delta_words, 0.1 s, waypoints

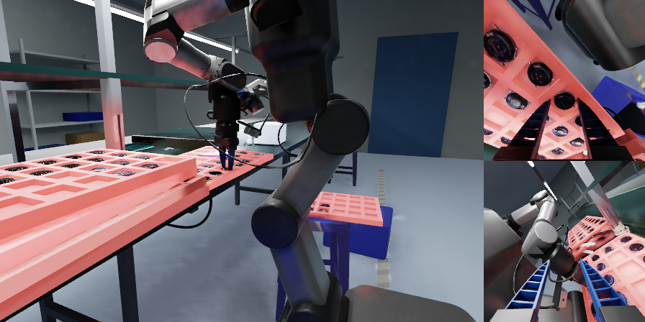R -57 7 1054, -37 0 -93, -69 67 27, 59. L -52 217 947, -2 100 1, 40 1 -92, 52. Camera 245, 0 21 98, 100 0 0

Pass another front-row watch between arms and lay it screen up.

R tipaway 0 open 1 L right 1 down 2 tipaway 0 close 1
